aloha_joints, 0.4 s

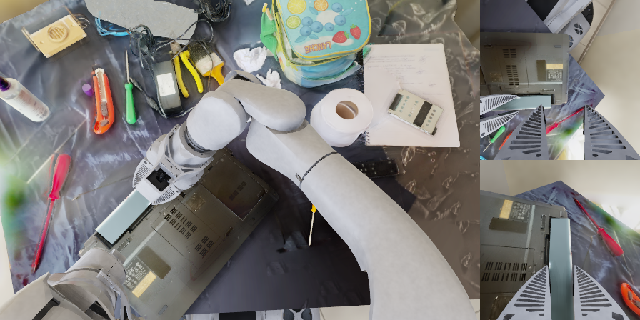R joints 13 4 -112 -31 37 27 65, 522 186 69, -17 51 -85, 65 70 29, 43. L joints -92 20 155 -139 -46 20 -48, 358 230 209, 11 27 -96, -76 65 10, 70. Camera 378 29 781, 28 -5 -96, -3 -100 4
[-1.608, 0.353, 2.702, -2.429, -0.811, 0.345, -0.831, 0.58, 0.228, 0.062, -1.959, -0.537, 0.652, 0.470, 1.128, 0.36]

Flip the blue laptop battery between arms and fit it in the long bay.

[-1.608, 0.353, 2.702, -2.429, -0.811, 0.345, -0.831, 0.60, 0.173, 0.059, -1.835, -0.514, 0.535, 0.470, 1.153, 0.25]
